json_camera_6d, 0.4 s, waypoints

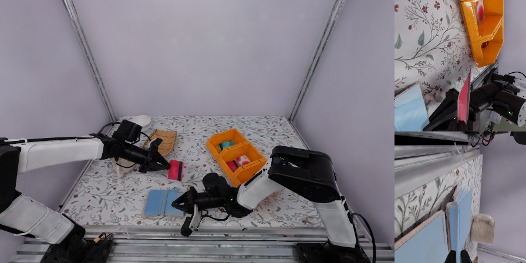R -81 271 639, -93 24 27, -36 -74 -57, 3. L -114 131 652, 84 40 37, 55 -60 -59, 1. Camera 666, -1 -77 -64
{"right": {"position": [-0.081, 0.271, 0.639], "rotation": [-0.062, 0.627, -0.776, -0.358, -0.740, -0.569], "gripper": 0.003}, "left": {"position": [-0.114, 0.131, 0.652], "rotation": [0.020, -0.693, 0.721, 0.545, -0.597, -0.589], "gripper": 0.001}}

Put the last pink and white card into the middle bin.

{"right": {"position": [-0.083, 0.271, 0.638], "rotation": [-0.058, 0.640, -0.766, -0.469, -0.695, -0.545], "gripper": 0.000}, "left": {"position": [-0.063, 0.111, 0.686], "rotation": [-0.075, -0.729, 0.680, 0.669, -0.543, -0.508], "gripper": 0.000}}
